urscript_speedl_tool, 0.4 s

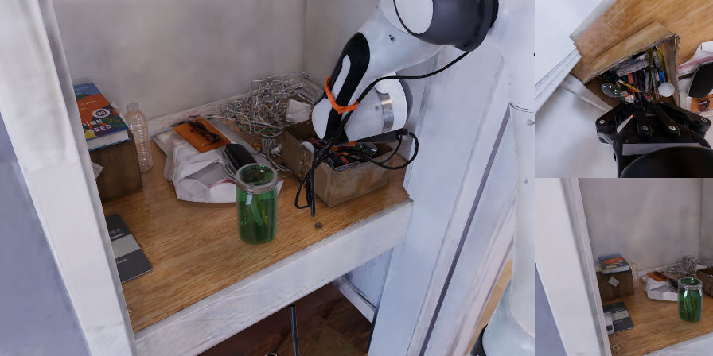R 189 619 983, 1 88 48, -100 3 -4, 7. Camera 756, 0 60 80, 100 0 0

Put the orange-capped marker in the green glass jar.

speedl(in_tool([-0.006, 0.002, -0.013, -0.01, 0.00, -0.01]), a=5)
rq_move(255)
